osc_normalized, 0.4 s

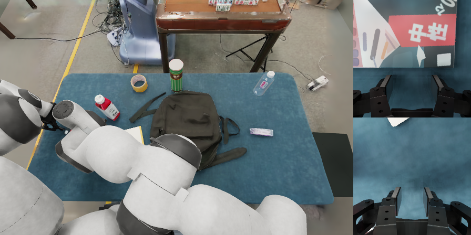R 402 409 39, 9 16 -98, -97 24 -5, 30. L 455 596 23, -5 -18 -98, -97 23 1, 50. Camera 130 -28 851, 40 3 -92, 1 -100 -2

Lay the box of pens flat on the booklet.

[0.011, 0.011, -0.077, 0.000, 0.000, 0.000, 0.30, -0.054, -0.221, -0.006, 0.003, -0.003, 0.000, -0.18]
